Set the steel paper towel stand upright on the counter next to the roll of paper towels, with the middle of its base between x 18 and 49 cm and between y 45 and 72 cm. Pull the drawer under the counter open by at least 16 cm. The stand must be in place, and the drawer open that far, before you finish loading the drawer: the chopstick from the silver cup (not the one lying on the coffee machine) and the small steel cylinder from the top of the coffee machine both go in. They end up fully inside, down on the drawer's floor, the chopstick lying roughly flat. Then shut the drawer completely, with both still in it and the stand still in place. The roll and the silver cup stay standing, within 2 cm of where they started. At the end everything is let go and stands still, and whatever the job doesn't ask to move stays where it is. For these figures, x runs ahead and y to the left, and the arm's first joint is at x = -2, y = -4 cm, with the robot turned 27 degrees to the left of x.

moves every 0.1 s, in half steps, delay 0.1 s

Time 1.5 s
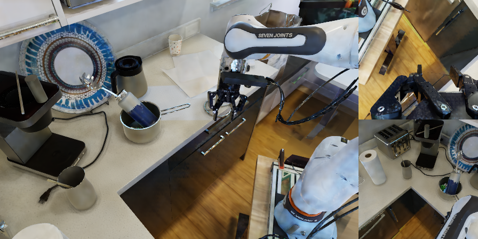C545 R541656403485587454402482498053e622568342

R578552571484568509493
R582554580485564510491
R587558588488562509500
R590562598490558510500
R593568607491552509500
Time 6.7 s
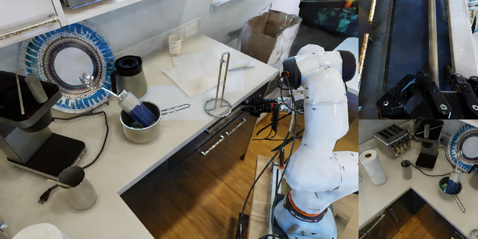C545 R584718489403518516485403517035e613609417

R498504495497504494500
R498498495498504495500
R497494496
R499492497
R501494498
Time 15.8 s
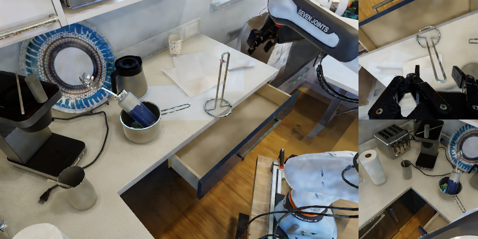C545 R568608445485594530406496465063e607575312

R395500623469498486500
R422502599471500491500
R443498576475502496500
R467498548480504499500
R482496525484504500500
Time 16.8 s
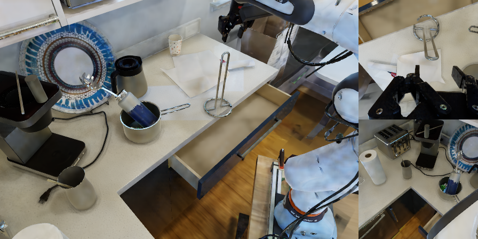C545 R550607463494598520407502462063e602567342

R496506507493502501500
R495502504
hold
R498496495
R501496494
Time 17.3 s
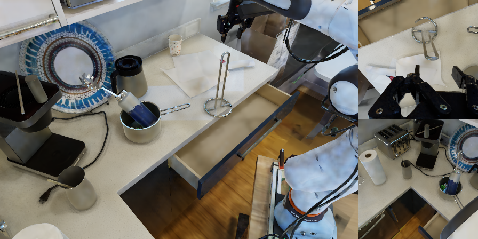C545 R549608464494599516407500463063e602567347

R501498494
R503500495
R505500496
R505500496
R505502496
R504502497
R504504497
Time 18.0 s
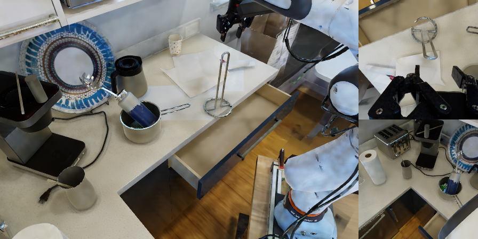C545 R549607464494599516407500463063e602567346

R504506497
R503504499
R503502499
R502500501
hold
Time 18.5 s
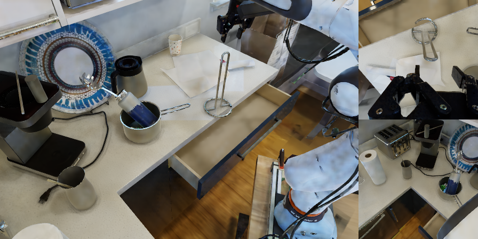C545 R549608463494599516407500463063e602567346

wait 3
R497512505
R495522509
R491550516
R487572520
R488584518
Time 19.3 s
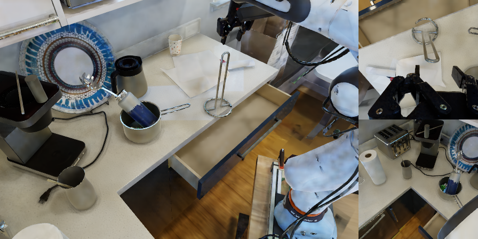C545 R550611464494599516407500464063e602567346

R490588515
R492586511
R494582508
R494568506
R495554504
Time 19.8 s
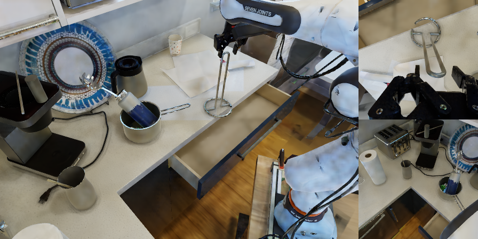C545 R549627466494599516407501463062e602567346

R495530504
R495514504
R495502504
R494498503
R494498503
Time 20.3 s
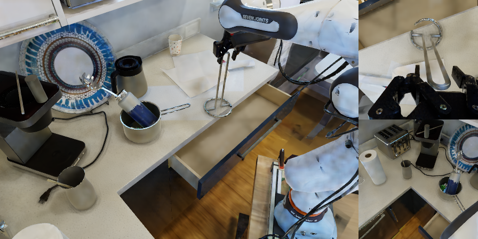C545 R549633466495599515407501463062e602567345

R494498503
R496500503
hold
hold
hold
hold
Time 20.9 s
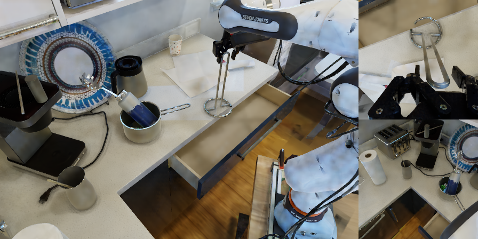C545 R548632466494598516407500463062e602567345

R500500500500502500460
R500500500500502500460
R500500500500502500460
R500500500500500500460
R500500500500500500460
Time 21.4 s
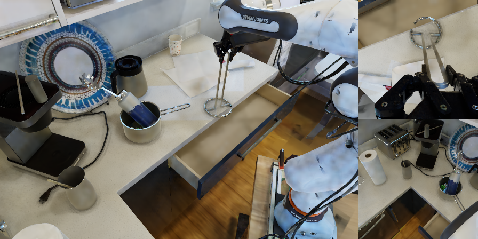C545 R548633466494598516407500464040e602567345

R500500500500500500461
R500500500500500500461
R500500500500500500461
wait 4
R500488500
R500474500
R499448488500498500490
R501422478500496500490
R503416440500486500490
R504420409500478500490
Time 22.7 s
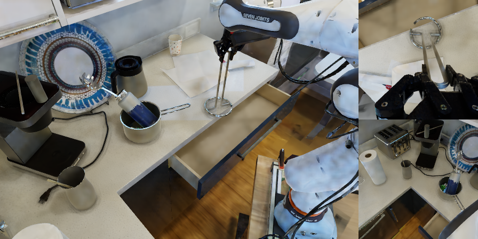C545 R548629465494598516407501463040e602567343

R501438367499468502490
R498456335498460504490
R479472319498454504490
R464480313499452502490
R437484325501452503490
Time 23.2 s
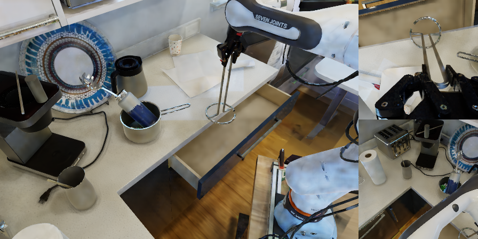C545 R546622442492599514415501447040e607569328

R417486337500452504490
R399488350500452504490
R391488357498452504490
R388488362499452502490
R387486364497452501490
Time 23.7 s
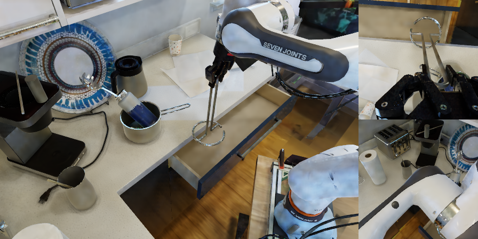C545 R529622413488598513432501427040e615573315

R386484366497452501490
R383480367497452501490
R381476366496452503490
R377474366496452503490
R378474364495452504490
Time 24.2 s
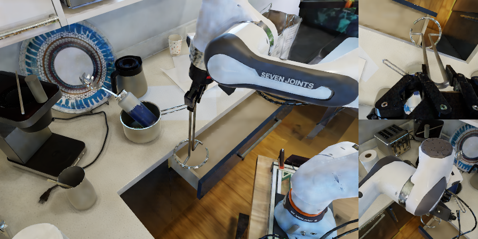C545 R509623387486599510453503412040e617574314

R378476364494452503490
R380476360494452503490
R383476355494452503490
R385474350494452503490
R390474346494452503490
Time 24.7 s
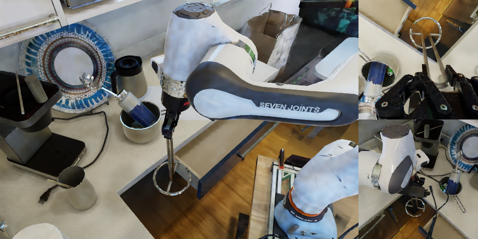C545 R491623360485599507478503402040e615572318

R399474341494452503490
R404474341494452503490
R409474340495454502490
R410472343495454502490
R412472346495456502490
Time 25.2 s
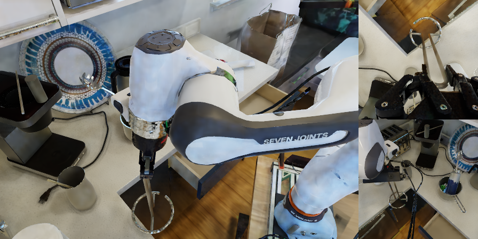C545 R477624330483599501506502400040e608570325

R412472351493460501490
R422478374493466501490
R429484396490472501490
R445506434488482501490
R456528463490490501490
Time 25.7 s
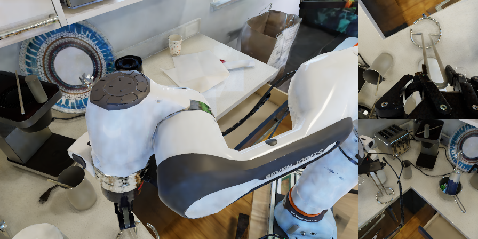C545 R468626305484599499528504404040e596569334

R468530483493494501490
R477526492495496502490
R483516493
R488510493
R491510495
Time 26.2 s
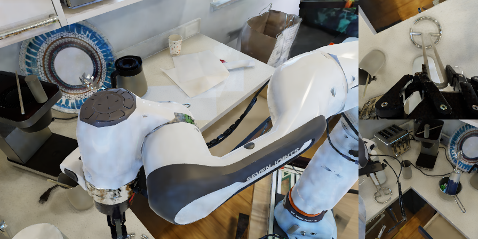C545 R464632302484599495531500405040e590570339

R495508497
R496508498
R496508500
R496508500
R496508498
R496508498
R498508499
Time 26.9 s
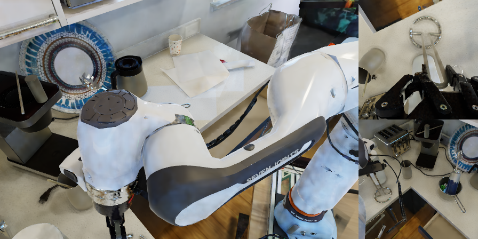C545 R463632302483598495531500405040e590570339

R498508499
R498508499
R498508499498500499517
R498508499498500499517
R498508499498500499517
R498502499500500500511
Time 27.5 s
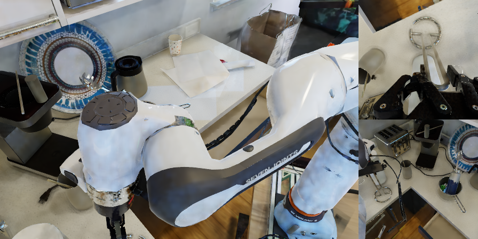C545 R463634302484598495532500405050e590570339

R497490501
R497484501
R497482501
R498484504
R500488504
